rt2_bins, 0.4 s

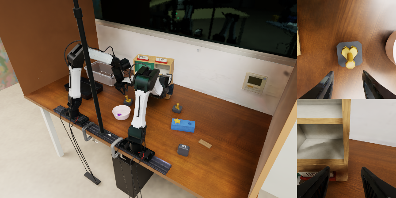R 502 -147 137, 90 26 -35, 27 -96 0, 52. L 333 101 96, 8 -28 -96, -96 -27 -1, 45. Camera -598 -742 901, 67 47 -57, 57 -82 -1

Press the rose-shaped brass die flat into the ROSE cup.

0 128 128 128 128 128 128 113 125 123 112 130 135 142 134
